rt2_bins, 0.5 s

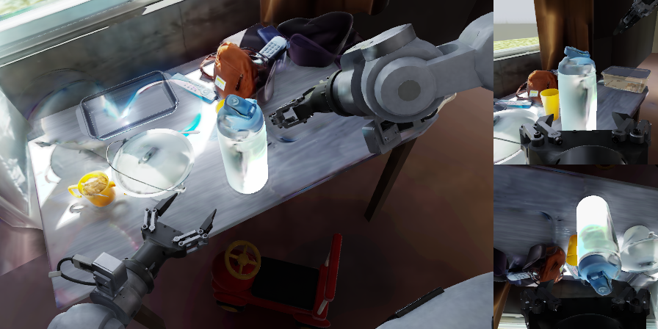R 506 -74 337, 68 15 -72, -20 98 1, 89. L 462 157 230, 59 -76 -27, -79 -61 0, 89. Camera 95 171 857, 53 -19 -83, -44 -89 -8

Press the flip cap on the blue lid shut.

0 120 120 128 128 128 128 0 128 128 128 128 128 128 0
